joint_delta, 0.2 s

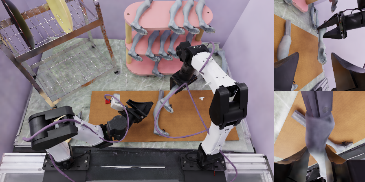R joints 15 104 90 -74 0 67, 313 -187 136, 4 1 -100, -79 -61 -4, 29. L joints -70 92 24 64 -39 -70, 214 -45 155, 86 -51 -5, -15 -35 93, 67. Camera -184 19 944, 52 -2 -86, 0 -100 3

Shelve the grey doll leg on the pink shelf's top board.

R530510526488504545471 L498506508503523488501
